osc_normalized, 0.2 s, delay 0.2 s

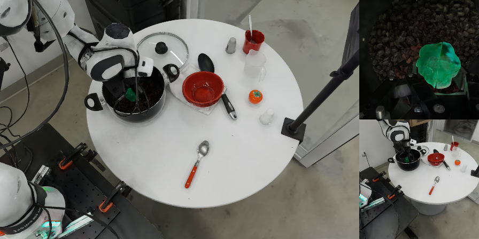R 501 133 53, -1 0 -100, 16 99 0, 51. Camera 189 -379 956, 34 30 -89, 65 -76 0

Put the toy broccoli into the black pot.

[0.001, 0.003, 0.003, -0.008, -0.003, 0.002, -0.65]
